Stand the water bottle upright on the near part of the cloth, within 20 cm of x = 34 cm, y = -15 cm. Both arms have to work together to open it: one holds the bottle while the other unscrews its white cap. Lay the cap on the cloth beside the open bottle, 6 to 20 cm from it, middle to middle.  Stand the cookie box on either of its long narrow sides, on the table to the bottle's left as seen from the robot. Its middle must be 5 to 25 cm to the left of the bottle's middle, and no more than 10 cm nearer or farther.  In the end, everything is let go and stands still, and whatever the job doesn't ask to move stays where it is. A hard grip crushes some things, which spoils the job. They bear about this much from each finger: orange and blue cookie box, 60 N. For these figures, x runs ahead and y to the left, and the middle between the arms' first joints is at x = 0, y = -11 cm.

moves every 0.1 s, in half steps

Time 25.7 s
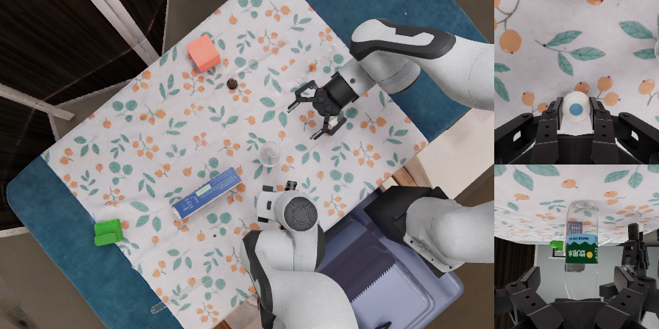C589 R535783279426534441563503423085e624664260 L528808228500600501516499599030e530653162

R524482497495498497500 L495536519
R524482497495498497500 L497534519
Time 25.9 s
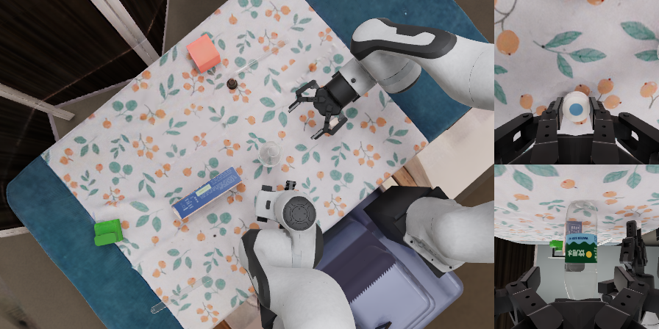C589 R535782279426534441563503423085e624664260 L527810228501600501516499599030e529654164

R522482499 L498534516
R520482497 L500530516
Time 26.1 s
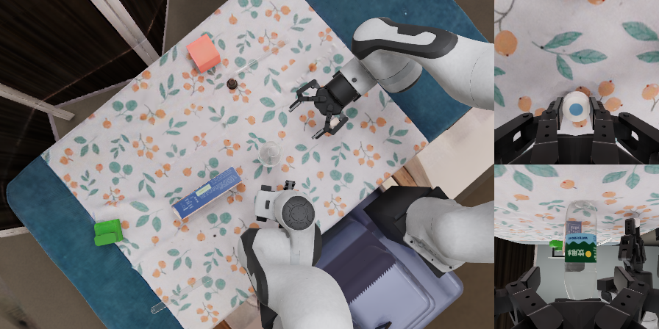C589 R536782279427534441563503423085e624664260 L527811228501600501516499599030e529655165

R520484497 L500524516
R518484496 L500520516
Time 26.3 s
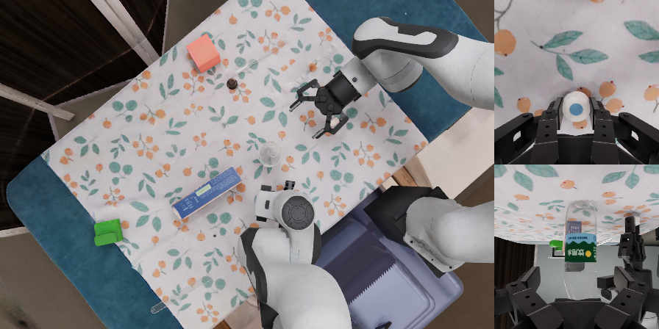C589 R536782279427534441563503423085e624664260 L527812228501600501516499599030e528655166

R518484496 L501516518
R516484496 L500514516
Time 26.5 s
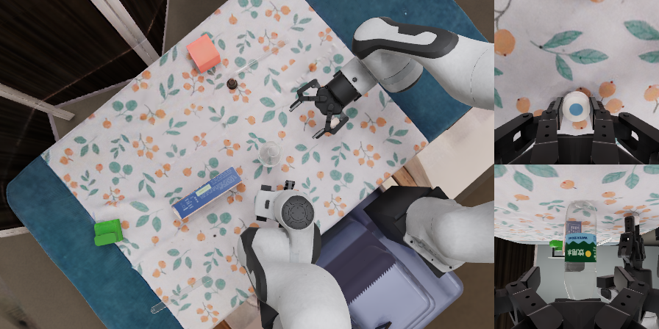C589 R536782279427534441563503423085e624664260 L527812228501600501516499599030e528655167

R516484496 L500514516
R514486496 L500512514
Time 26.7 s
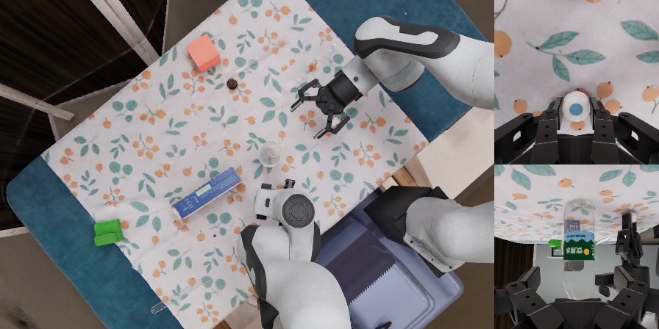C589 R537781279427533440564501423085e625664259 L527813229500600501517499599030e528656168

R512492496 L501510510
R507496495 L501506506
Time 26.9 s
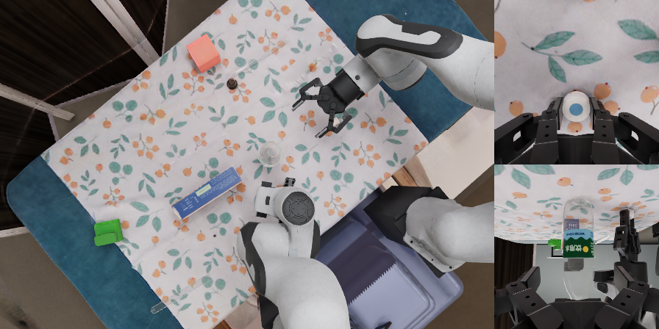C589 R538780280427534440564501423085e625663258 L527814230500600500517500598030e528656169

R503500493
R501502494
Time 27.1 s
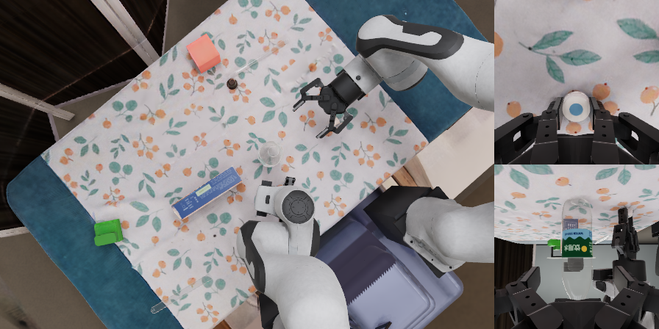C589 R538780279427534440564501423085e625663258 L528814230500600500518500598030e528657170

R499504496
hold
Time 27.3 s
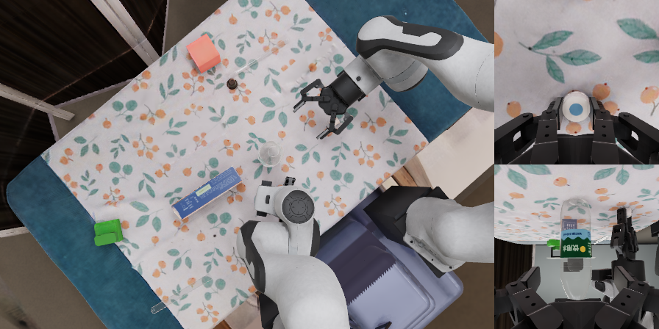C589 R538780279428534440564500423085e625663258 L528814230500600500518500598030e528657170

hold
hold
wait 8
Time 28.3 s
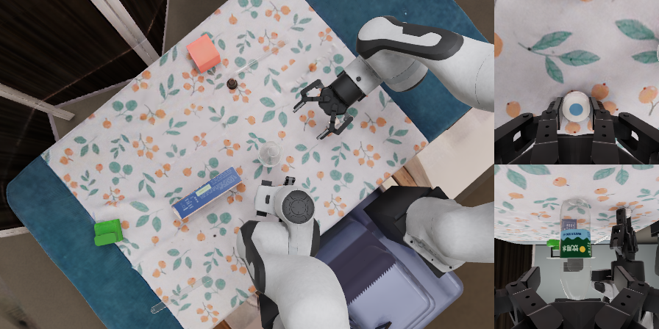C589 R538780279428534440564500423085e625663258 L527814231500600501517499598030e528657170

L499500496
L499500494
L499500494
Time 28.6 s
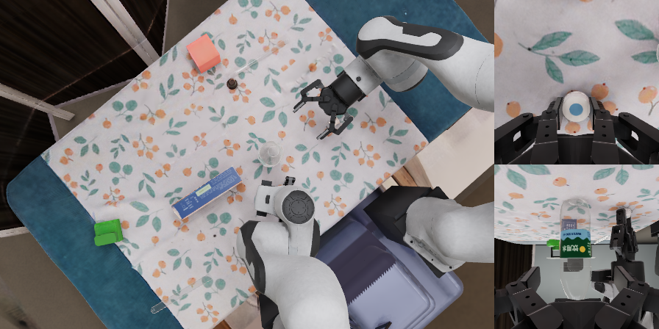C589 R538780279428534440564500423085e625663258 L527814231500600501518499598030e528657170

L499500496
hold
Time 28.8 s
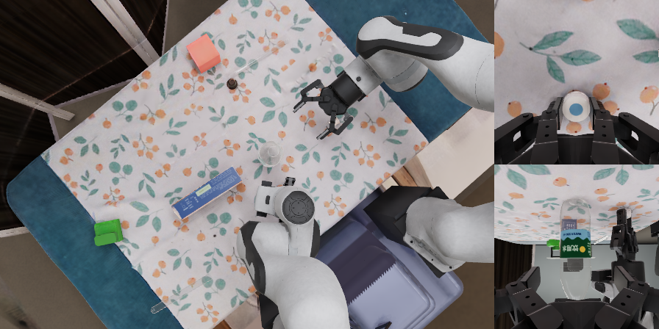C589 R538780279428534440564500423085e625663258 L527814230500600501518499598030e528657170

hold
hold
L500500500500500500525
